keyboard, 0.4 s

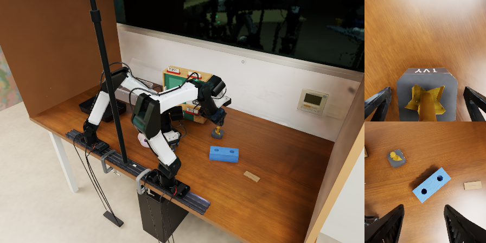R 153 669 961, 38 87 32, 65 -1 -76, 54. L -76 881 1030, 12 97 -23, -88 0 -48, 92. Camera 901, 0 57 82, 100 1 0

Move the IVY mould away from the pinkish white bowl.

L> r1
